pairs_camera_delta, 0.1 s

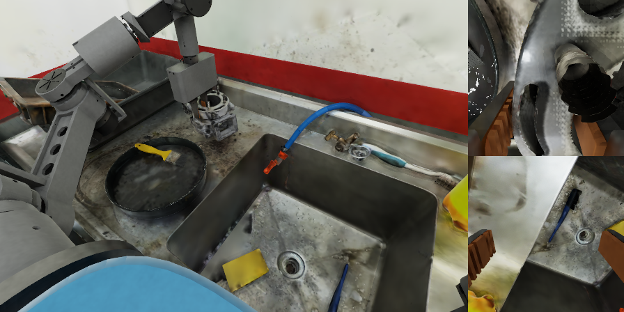R 320 206 272, 6 71 70, -98 -8 17, 68. L -100 -134 672, 6 72 69, 60 -58 55, 28. Base. Head 36 46. Camera 788, -6 -71 -70

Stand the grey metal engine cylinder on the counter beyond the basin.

R: grip=+1 | L: position x=+1 y=+11 z=+10 rotation rx=+0.0 ry=+0.0 rz=+0.1 grip=-28 | base forward=+0 left=+0 turn_left=+0.0 | head pan=-0.1 tilt=-0.1
